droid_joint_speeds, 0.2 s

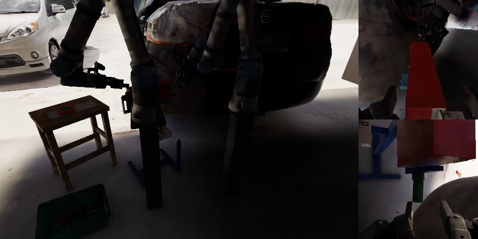R joints -34 -104 -150 14 87 -62, 368 24 637, 34 38 -86, 81 34 47, 36. L joints -6 -103 -132 -108 65 171, 255 345 702, 33 -91 -26, -94 -35 2, 84. Camera -888 276 1096, 85 -18 -49, -20 -98 0

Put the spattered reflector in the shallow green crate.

[0.00, 0.00, 0.00, 0.00, 0.00, 0.00, 0.59, -0.22, 0.88, -0.24, 0.52, 0.27, -0.54, 0.05]
